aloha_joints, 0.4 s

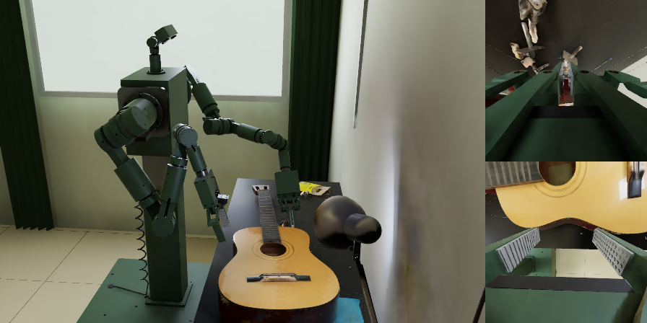R joints 123 -85 73 133 16 -145 -151, 323 -436 149, 31 1 -95, -1 -100 -1, 85. L joints -129 -126 113 -39 -21 55 -123, 541 -144 45, 15 -69 -71, 99 9 13, 6. Camera 522 -1773 891, -10 93 -34, 99 11 0
[-2.259, -2.199, 1.975, -0.677, -0.370, 0.957, -2.151, 0.07, 2.149, -1.490, 1.279, 2.327, 0.274, -2.537, -2.635, 1.00]

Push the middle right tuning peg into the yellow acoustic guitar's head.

[-2.213, -2.184, 1.982, -0.793, -0.346, 1.031, -2.155, 0.00, 2.168, -1.520, 1.278, 2.306, 0.269, -2.546, -2.601, 0.92]
